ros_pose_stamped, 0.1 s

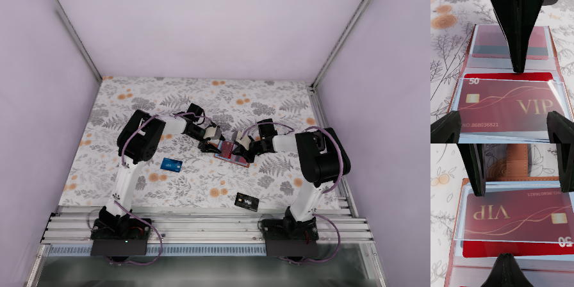R 318 -117 16, 15 71 -69, 96 -28 -8, 0. L 351 -55 21, -24 -86 -45, -96 26 0, 66. Camera -110 4 850, 49 -4 -87, 0 -100 4
right_pose: {position: {x: 0.3181, y: -0.1169, z: 0.0156}, orientation: {x: -0.744, y: -0.540, z: -0.291, w: 0.264}}
right_gripper: {position: 0.0000}
left_pose: {position: {x: 0.3511, y: -0.0552, z: 0.0213}, orientation: {x: 0.516, y: -0.677, z: 0.319, w: 0.417}}
left_gripper: {position: 0.0658}

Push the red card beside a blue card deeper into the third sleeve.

right_pose: {position: {x: 0.3331, y: -0.1139, z: 0.0332}, orientation: {x: -0.736, y: -0.546, z: -0.318, w: 0.244}}
left_pose: {position: {x: 0.3520, y: -0.0543, z: 0.0178}, orientation: {x: 0.529, y: -0.675, z: 0.310, w: 0.411}}
left_gripper: {position: 0.0652}
